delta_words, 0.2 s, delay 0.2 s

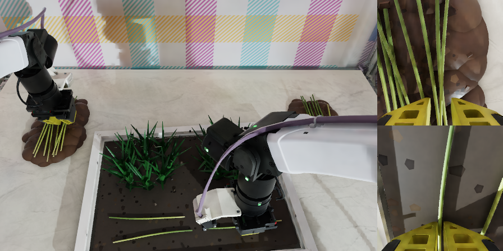R 109 555 259, 2 100 -2, -15 2 99, 3. L -316 549 529, 1 98 18, 100 -1 3, 18. Camera 585, 0 73 68, 100 0 0

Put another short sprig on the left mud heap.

R right 43 up 84 near 6 tipaway 1 cw 15 tipleft 1 close 3 L right 48 up 87 near 62 tipnear 2 cw 22 tipleft 3 open 9
